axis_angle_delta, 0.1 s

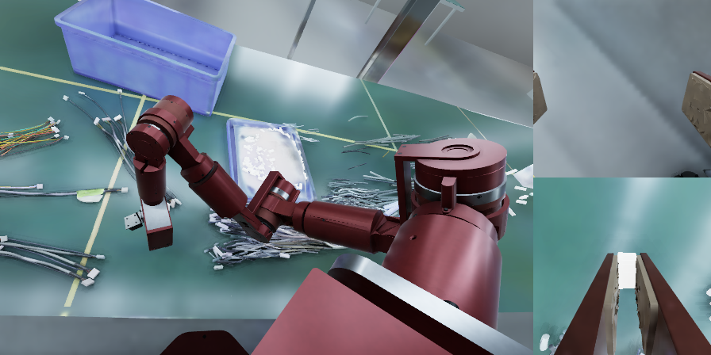R 461 -193 63, -6 3 -100, 90 -44 -7, 8. L 518 407 -151, 52 0 -85, -1 -100 -1, 74. Base. Head -52 62. Camera 249 -56 654, 20 -61 -77, -72 -62 31

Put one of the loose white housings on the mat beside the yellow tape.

right position: -1.6 7.1 -0.1; rotation: -0.05 -0.22 0.97 10.2; gripper: 0.0
left position: 0.0 0.0 0.0; rotation: 0.24 0.67 0.70 0.1
base: 0.0 0.0 0.1
head: 0.2 -0.1
